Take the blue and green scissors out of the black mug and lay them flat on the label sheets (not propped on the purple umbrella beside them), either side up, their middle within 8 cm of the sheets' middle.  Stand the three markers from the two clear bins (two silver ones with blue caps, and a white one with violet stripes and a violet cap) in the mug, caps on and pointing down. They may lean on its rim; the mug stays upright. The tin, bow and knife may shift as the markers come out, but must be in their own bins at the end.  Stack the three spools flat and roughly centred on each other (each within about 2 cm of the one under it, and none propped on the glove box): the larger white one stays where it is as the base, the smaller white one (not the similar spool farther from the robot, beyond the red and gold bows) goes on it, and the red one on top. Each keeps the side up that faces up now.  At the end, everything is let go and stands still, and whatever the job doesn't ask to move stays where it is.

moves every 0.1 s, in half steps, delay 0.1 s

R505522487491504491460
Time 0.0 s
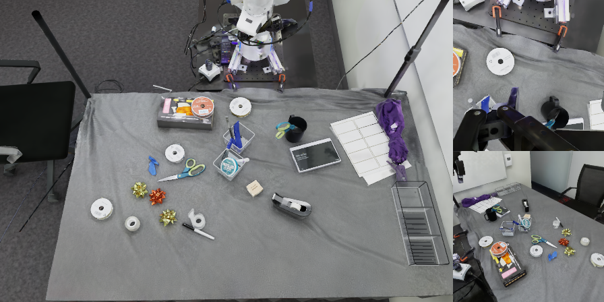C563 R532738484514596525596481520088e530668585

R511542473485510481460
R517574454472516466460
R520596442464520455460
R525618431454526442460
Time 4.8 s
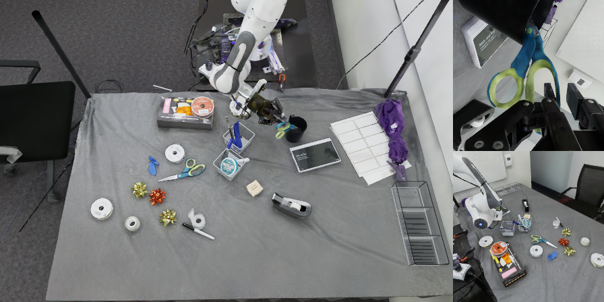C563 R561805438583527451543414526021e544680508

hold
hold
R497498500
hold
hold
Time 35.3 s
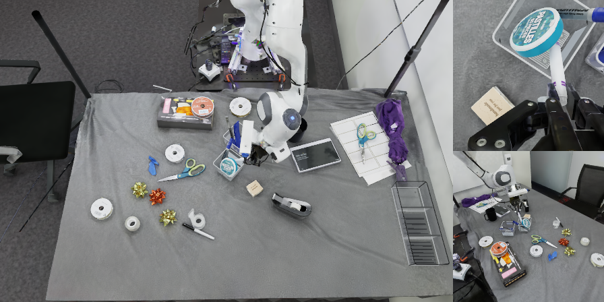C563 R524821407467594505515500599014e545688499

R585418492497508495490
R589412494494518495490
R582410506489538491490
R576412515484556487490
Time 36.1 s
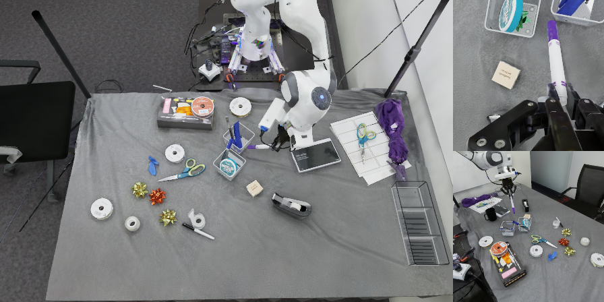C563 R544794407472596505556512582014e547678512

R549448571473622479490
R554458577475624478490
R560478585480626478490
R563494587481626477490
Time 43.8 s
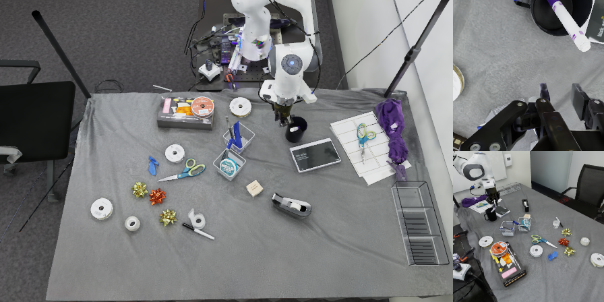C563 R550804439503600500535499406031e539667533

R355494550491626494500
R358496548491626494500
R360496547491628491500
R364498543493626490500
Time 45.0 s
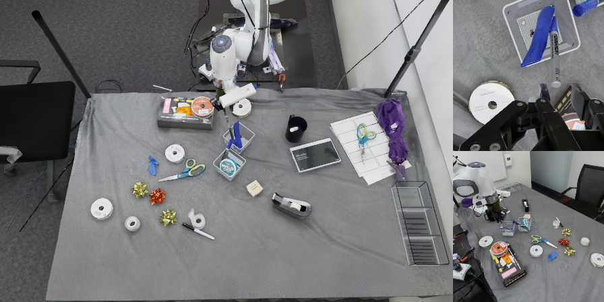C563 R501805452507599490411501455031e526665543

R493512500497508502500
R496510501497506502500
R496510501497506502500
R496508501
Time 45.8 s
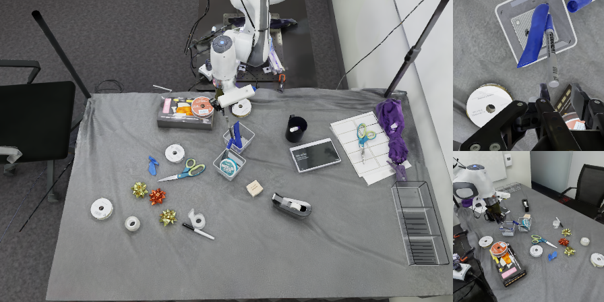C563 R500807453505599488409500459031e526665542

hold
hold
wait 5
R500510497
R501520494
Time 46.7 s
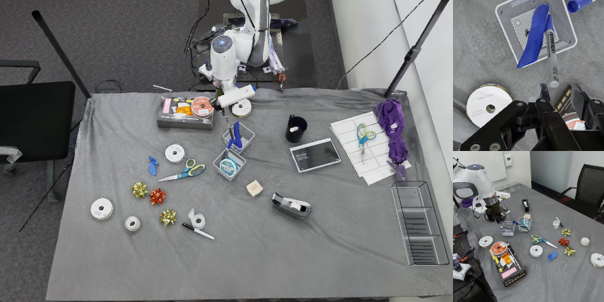C563 R501807452505599488409500459031e526665542

R501536492
R499548491
R496556491501496502500
R493560490
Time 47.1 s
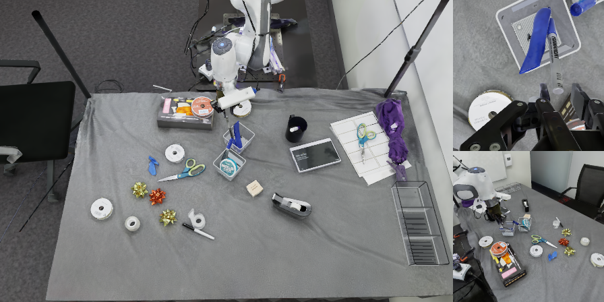C563 R502810452507599487408501461031e528666538

R493552490501494502500
R494544487501494504500
R495532486501494504500
R496524488501494502500
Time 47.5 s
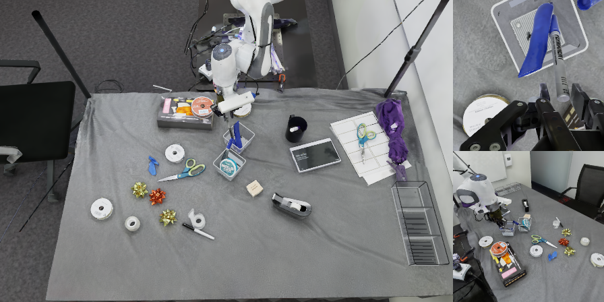C563 R502817452506599487408501461031e531668530

R495514489
R495508489
R493504490
R494504492
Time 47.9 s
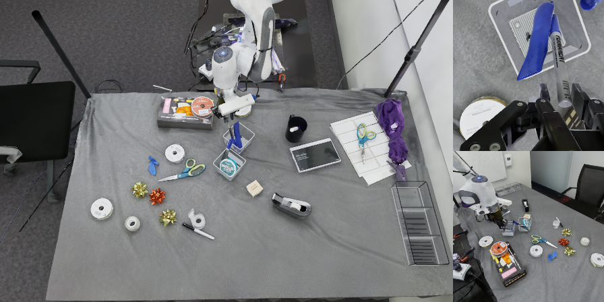C563 R502819451506599487408500461031e532669527

R495504493
R495504493
R497504495
R498504497
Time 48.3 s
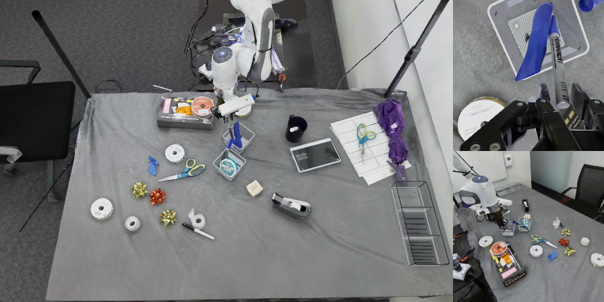C563 R501819451506599487409500459031e532669527

hold
hold
hold
hold
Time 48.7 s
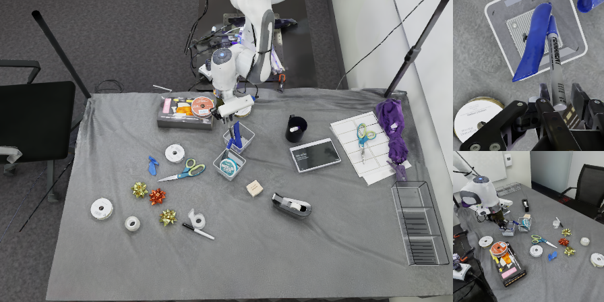C563 R501820450506599487409500458031e532669526

hold
hold
hold
hold
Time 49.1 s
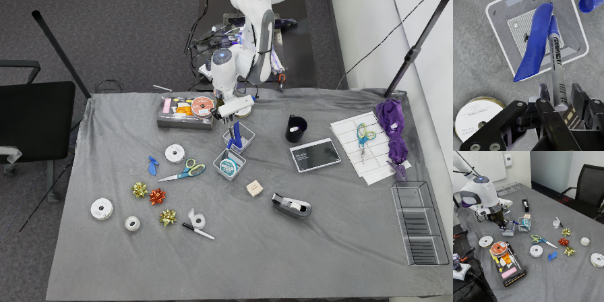C563 R501820450506599488409500458031e532669526

R500498500500500500469
R500496500500500500469
R500496500500500500473
R500498500500500500484
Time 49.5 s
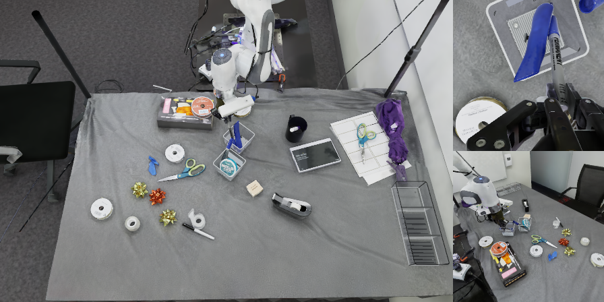C563 R501820450506599488409500458015e532669526

R500498500500500500487
R500498500500500500487
R500498500500500500487
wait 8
R500494500
R500490500
R500476503
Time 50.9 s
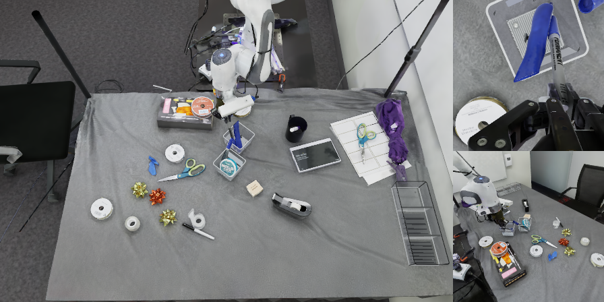C563 R501819450506599488409500458013e532669526

R502464506
R500440514
R500420524
R505396535496498498490
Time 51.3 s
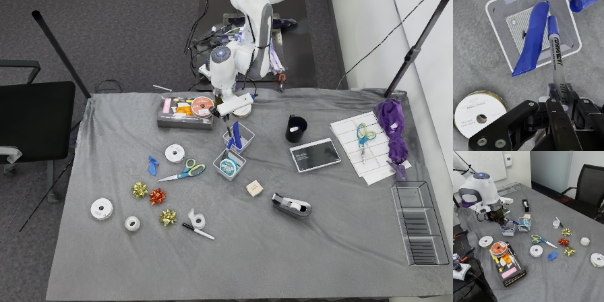C563 R499815450505599489410500457013e530668532

R513380542494494499490
R536374538493474500490
R556374532492458503490
R591386512491430509490
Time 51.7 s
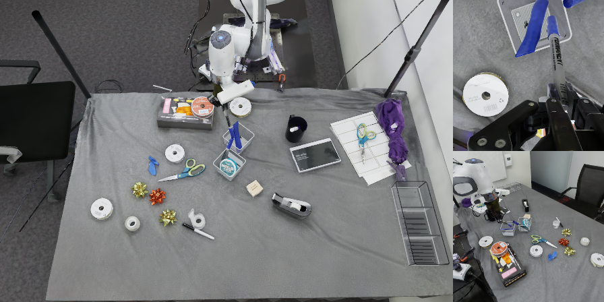C563 R499799454503599490413498450013e524664550

R615402498491410516490
R635424484493392522490
R645440477497380524490
R650462471498376526490
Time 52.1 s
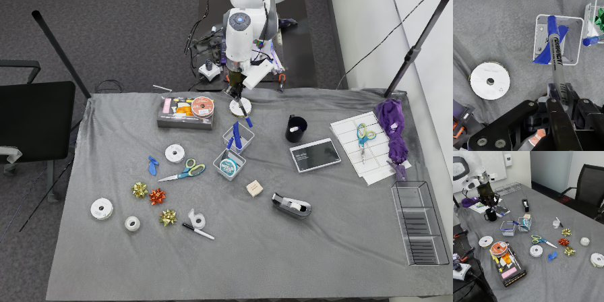C563 R513783453500599487443490418013e521665566

R650474466501372526490
R648490460503372529490
R648502457506372530490
R645518453507374531490
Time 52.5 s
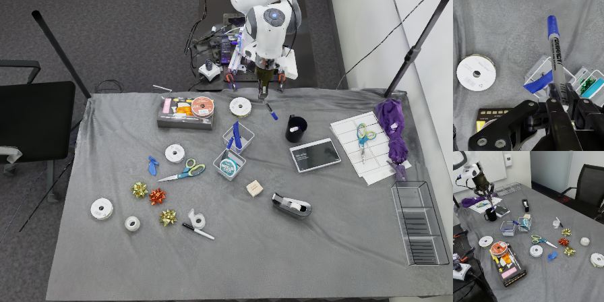C563 R536778449497599485504485401013e520665566

R643530449510376532490
R624540450509392530490
R608546452509408528490
R579546459508432521490
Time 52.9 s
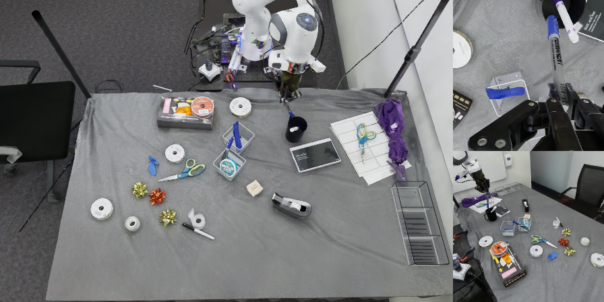C563 R556779445493599485560492420013e525664556

R556546465504452517490
R535536470501470509490
R523526477499482506490
R517516483500488503490
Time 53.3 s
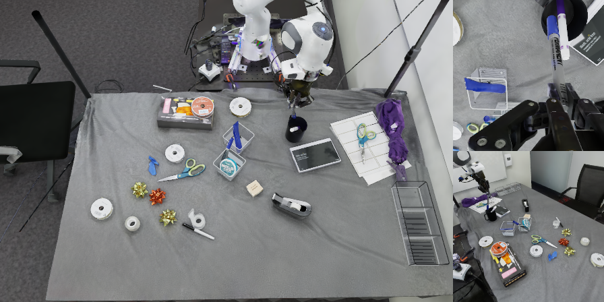C563 R563784442488598486576500435013e531664549

R517512486498490501490
R516510489498492501490
R516512489498494501490
R515512490
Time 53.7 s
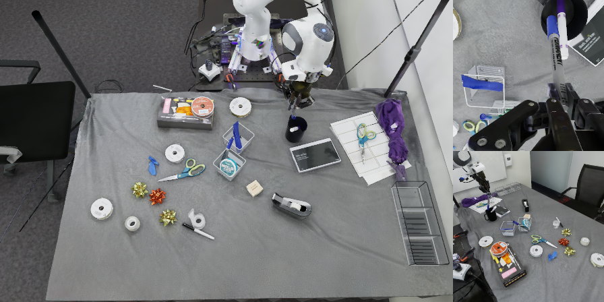C563 R563784441488598486578500437013e532664548

R511510492
R505508494
R502504496
hold
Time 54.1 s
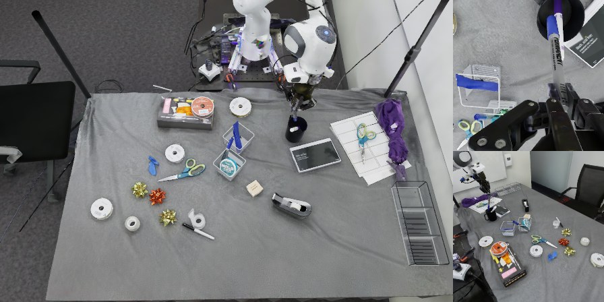C563 R565786440488598485579501439013e534664546

hold
R500496503
R498496504
R498498504
R498498504
R498498504
R498498504
R498498504
R498498504
R499498506
R501498504
R501498504
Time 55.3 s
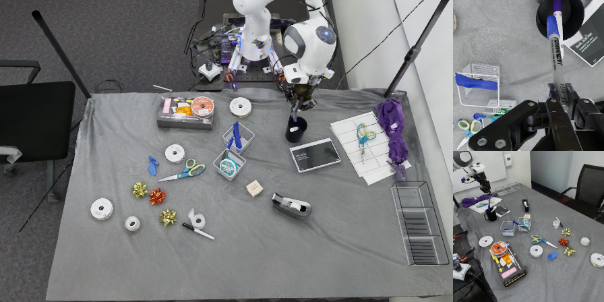C563 R565786439488598485579500439013e534664545

R501500504
R499502506
R500502507
R499502506
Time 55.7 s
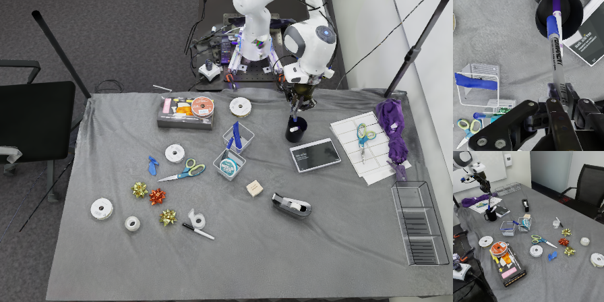C563 R565786439488598485579500439013e534664546

R501500504
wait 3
R501510502
R501518502
R502536503
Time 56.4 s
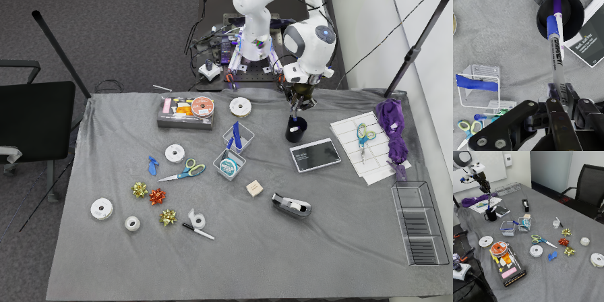C563 R565786440488598485579500438013e533664546

R504550502
R506568498
R507582495
R507586493
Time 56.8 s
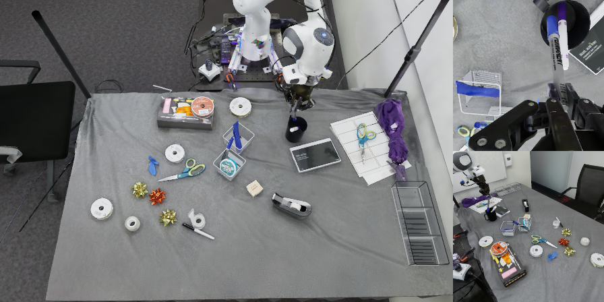C563 R565791443488598486579501439013e535664544

R506586491
R506574488
R505564489
R504548488
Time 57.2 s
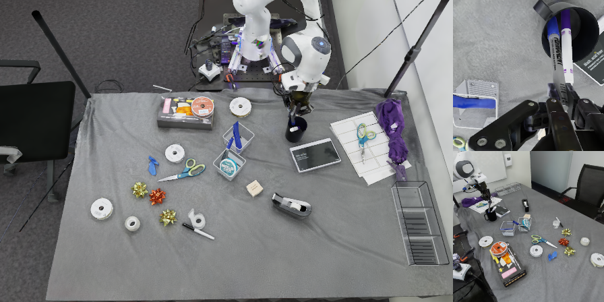C563 R566801443488598486580501440013e539665539

R504536488
R504524488
R504516488
R504514488
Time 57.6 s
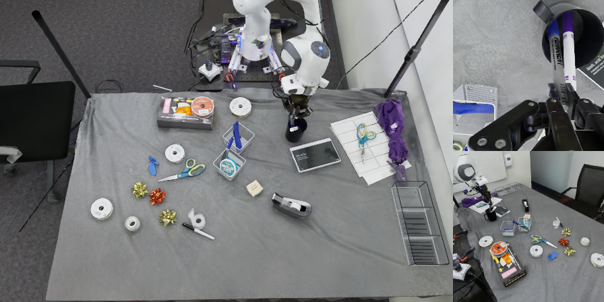C563 R566805443488598486580501440013e542666536

R504512488
R502512489
R501508492
R500504493
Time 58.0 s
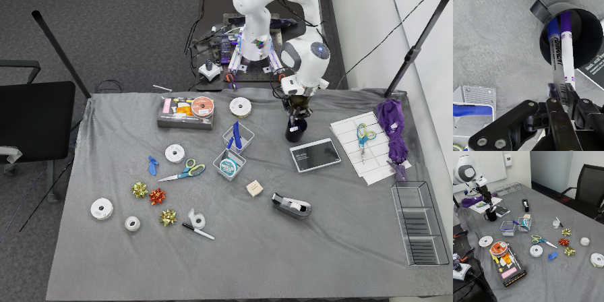C563 R566806443488598485579500439013e542667535

R500500493
R500496493
R498496494
R498496497
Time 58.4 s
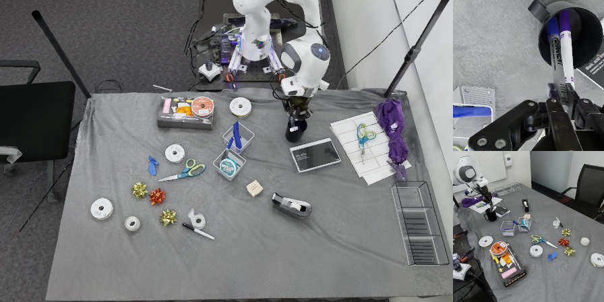C563 R566807442488598485579500438013e543667534

hold
hold
R500500503501498502514
R500500503501498502513
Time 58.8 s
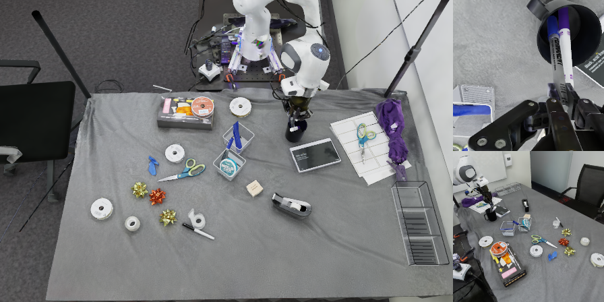C563 R566807442488598485579500438013e543667534

R500500503501498502513
hold
hold
hold
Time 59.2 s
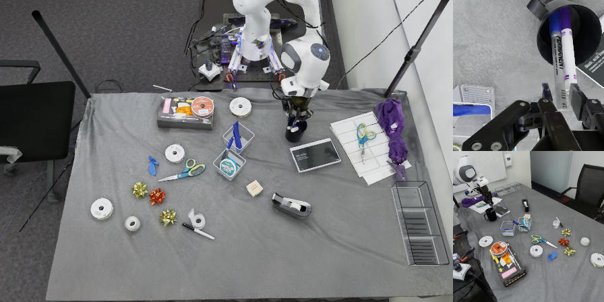C563 R566807442488598485579500438027e543667534

hold
hold
hold
hold
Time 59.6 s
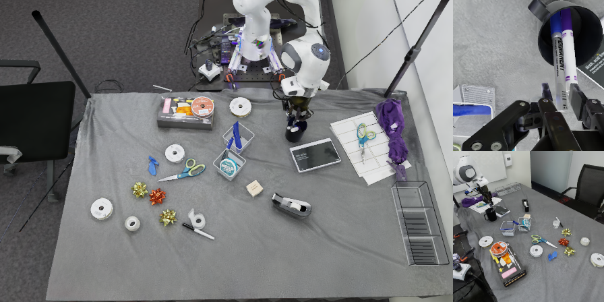C563 R566807442488598485579500439027e543667534

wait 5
R493482497502500499500
R488466496
R463448489505498494507
R443436484510498490507
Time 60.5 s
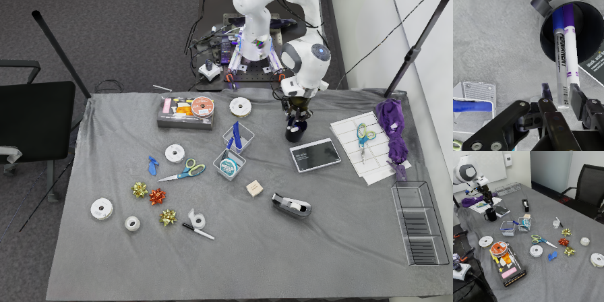C563 R565805441487598486580502439027e542667535

R405436476517498483505
R378442468521496481500
R355460460526496477500
R346476454526494477500
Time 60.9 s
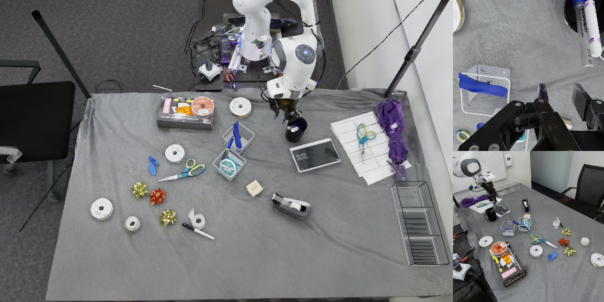C563 R550797437492600494581503441034e538666536

R347502448527494476500
R347526441527494476500
R354556438527494479500
R358578433528492481500
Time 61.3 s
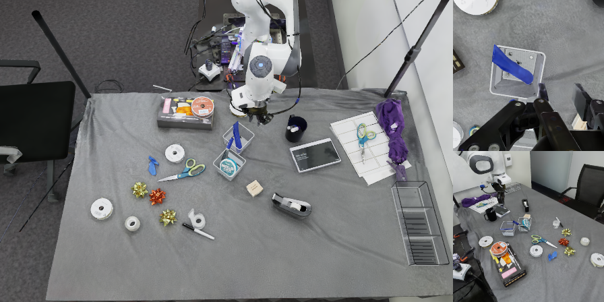C563 R525794432505600508583501444034e536668529

R382590439526494484500
R399592443521494485500
R436582454515496490500
R464568462510498490500
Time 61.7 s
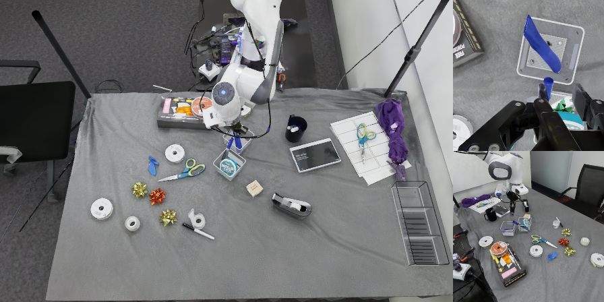C563 R505804427511597521585502447034e538678510

R489544471504500492500
R503524476500502493500
R507510483497504492500
R508504487497504492500
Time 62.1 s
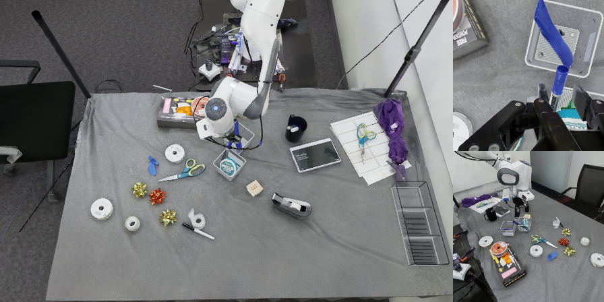C563 R501810424511596525586504449034e538685502

R508504490497504492500
R507506493497504492500
R505506494498504494500
R502506496
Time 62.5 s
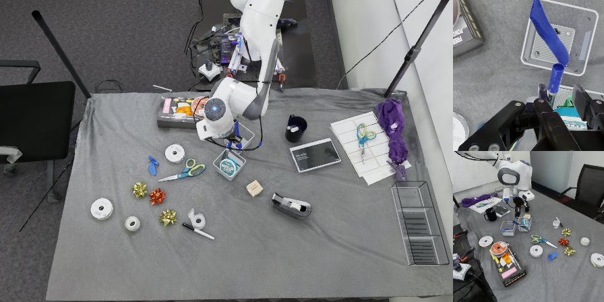C563 R502810423513596524586501449034e537685501

R502504496
hold
hold
hold
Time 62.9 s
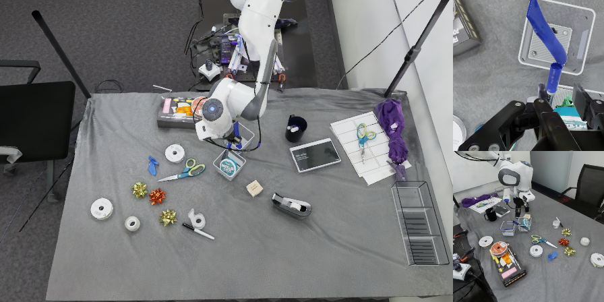C563 R502811423515596523585500448034e536685501

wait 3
R500510503
R502520503500502500500
R505536507
R505546507498504501500
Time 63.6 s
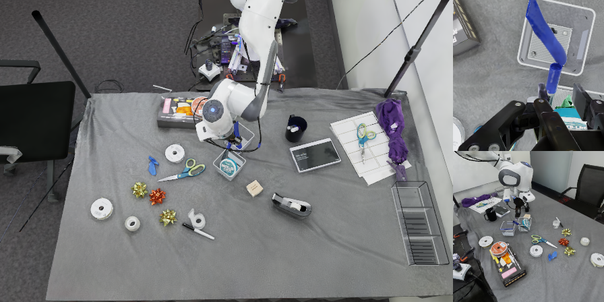C563 R503812423515596524585500447034e537686500

R505554507
R504556509
R504548512
R502540513
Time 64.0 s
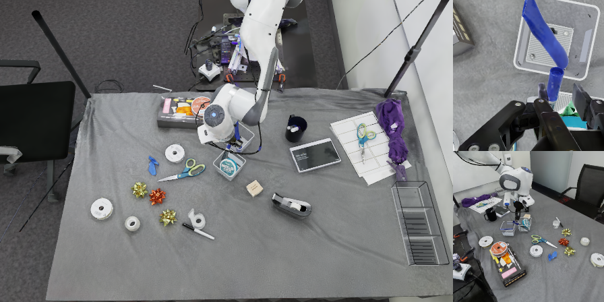C563 R504819424515596525584500446034e537689498

R500526510
R500518507
R499510506
R499506506
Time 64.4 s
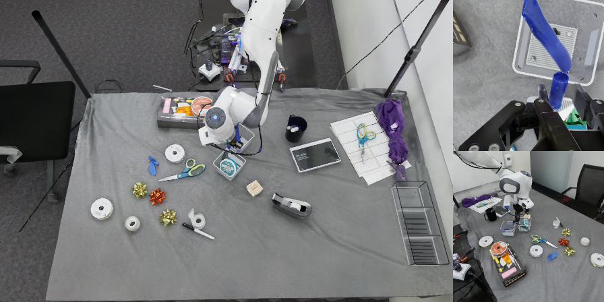C563 R504823425515596525584501446034e538690497

R499506506
R499504506
R499504506
R499504506
R499502506
R502498506
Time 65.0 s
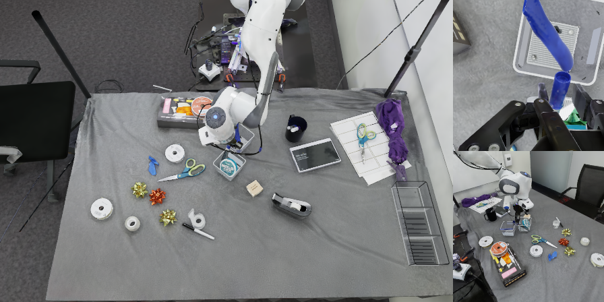C563 R504824425514596524584501446034e538690497

R502494503
R504492502
R504490502
R503494500
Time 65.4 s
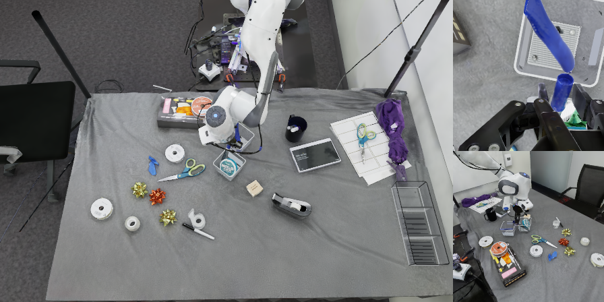C563 R504824425514596523584500446034e537690497

hold
hold
hold
hold
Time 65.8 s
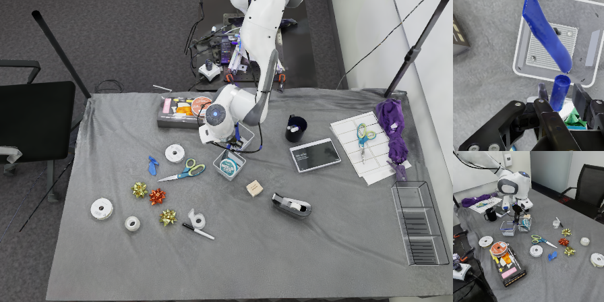C563 R505823425515596523584499446034e537689498

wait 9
R497502500503500500467
R497502500501500502467
R499502498501500502470
R499500498501500502481
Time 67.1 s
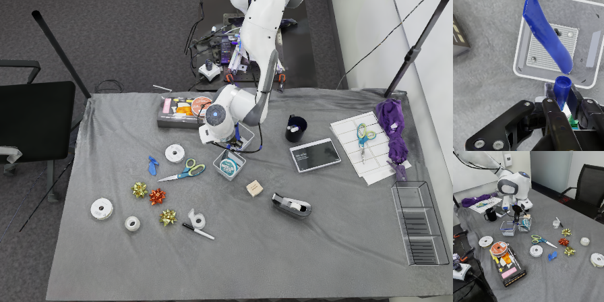C563 R505823426515596523584500446018e537689498

R498500497501500502484
R498500497501500502484
R498500497501500502484
hold
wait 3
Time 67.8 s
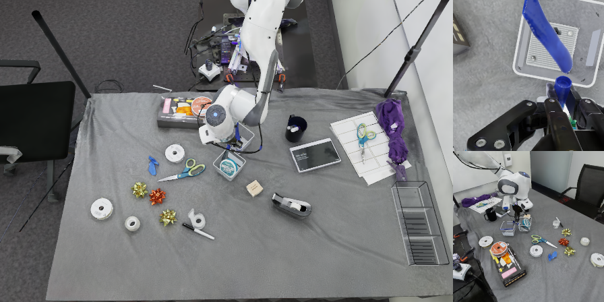C563 R504823425515596523584500446016e537689498

hold
hold
hold
hold
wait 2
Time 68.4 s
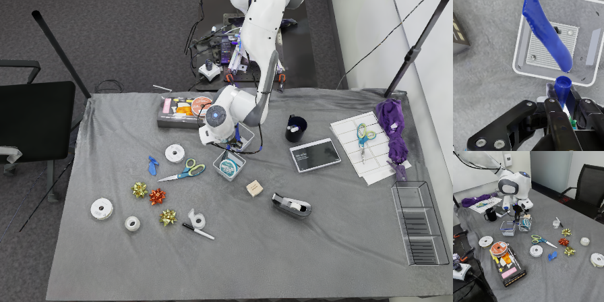C563 R504823425515596523584500446016e537689497

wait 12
R501494504
R501490504
R505480507
R507472510
R515454519
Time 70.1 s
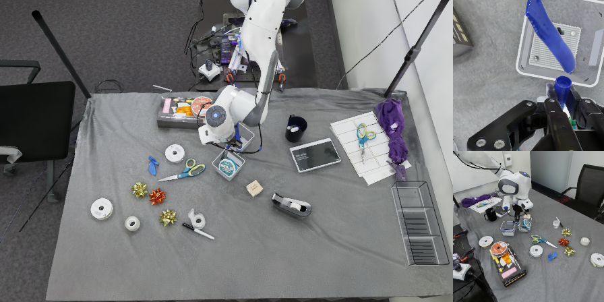C563 R504823426514596524584502446016e538689498

R524436527
R535410539
R544390550495502493490
R536378558491498491490
